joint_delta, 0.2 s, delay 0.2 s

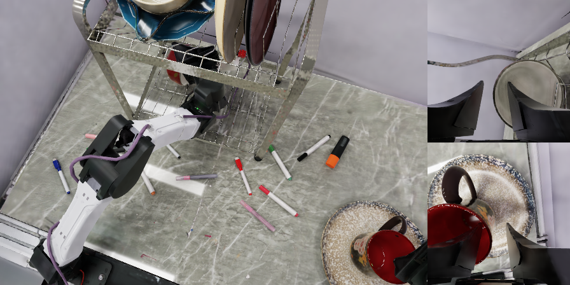R joints -32 76 48 -30 -10 -13, 269 -443 90, 54 -13 -83, -25 -97 -2, 49. L joints -23 148 104 50 -61 84, 601 235 141, 78 63 5, 17 -13 -98, 48. Camera 169 -9 760, 32 11 -94, 33 -94 0

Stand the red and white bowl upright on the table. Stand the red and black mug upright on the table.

R505497503495505501451 L500492497496500501452
